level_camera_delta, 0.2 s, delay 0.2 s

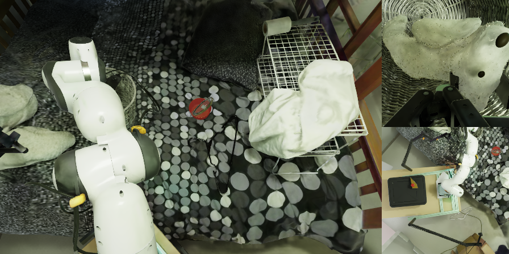R -426 825 494, -18 95 -25, -13 -27 -95, 43. Camera 1011, 0 89 45, 100 0 0

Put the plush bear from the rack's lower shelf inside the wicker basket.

R501501500500501501520
